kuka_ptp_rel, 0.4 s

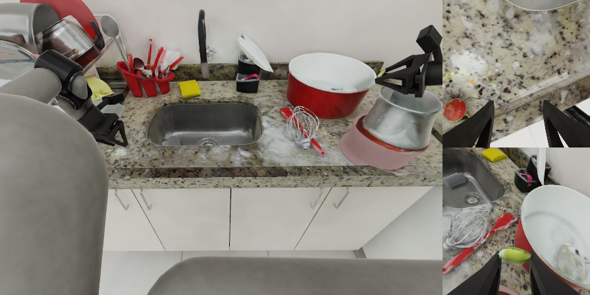R joints -17 62 4 -91 34 4 -63, 616 -353 236, 60 68 -41, 80 -54 26, 26. L joints -36 59 -22 -90 31 76 -49, 513 379 89, 13 -26 -96, -29 -93 21, 46. Torso joints 688. Base. Camera 65 59 532, 70 3 -72, 2 -100 -2

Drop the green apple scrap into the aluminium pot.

R: PTP_REL {A1 -0.80, A2 2.86, A3 0.89, A4 3.70, A5 1.32, A6 2.98, A7 -3.58}
R: GRIP(20.1)
L: PTP_REL {A1 -4.40, A2 -2.29, A3 -5.31, A4 8.28, A5 -2.26, A6 0.18, A7 3.90}
L: GRIP(45.8)
